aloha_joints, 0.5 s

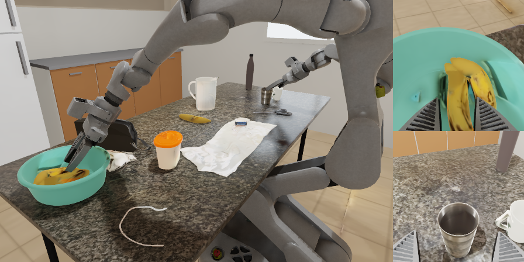R joints -106 -25 52 -133 56 -64 -11, 412 -582 120, 74 -27 -61, -35 -94 -1, 100. L joints -30 55 137 -74 -161 -13 50, 640 606 80, 33 53 -78, 90 -43 9, 45. Camera -111 962 505, 53 -75 -40, -81 -58 0
[-0.526, 0.958, 2.388, -1.294, -2.813, -0.229, 0.869, 0.38, -1.850, -0.434, 0.915, -2.326, 0.986, -1.109, -0.194, 0.83]

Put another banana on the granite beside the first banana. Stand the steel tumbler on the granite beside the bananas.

[-0.299, 0.875, 2.223, -0.937, -2.815, -0.004, 0.779, 0.40, -1.783, -0.531, 0.728, -2.097, 0.881, -0.932, -0.168, 0.78]
